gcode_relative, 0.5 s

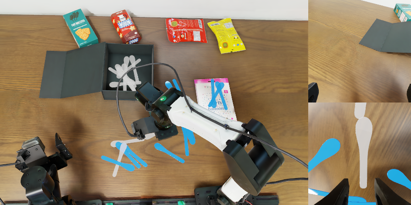R 238 -62 63, -2 -1 -100, 98 22 -2, 28. L 211 304 135, 89 25 -39, 30 -95 8, 90. Camera 31 45 924, 33 -10 -94, -11 -99 7

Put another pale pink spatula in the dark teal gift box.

T1 G91 G1 X0.4 Y0.0 Z-49.0 A0.1 B-0.3 C0.0 S27.8
